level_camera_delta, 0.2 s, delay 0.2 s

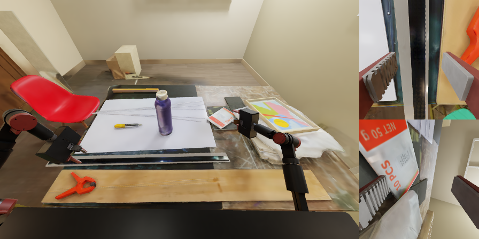R 345 548 539, -24 44 87, -11 -90 42, 69. L -501 582 288, 17 98 -1, 1 -1 -100, 49. Base. Head 0 47. Camera 659, 0 73 68, 100 0 0

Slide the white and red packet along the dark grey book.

R502505502499501500501 L501498503500500500501 B500500500 E500499
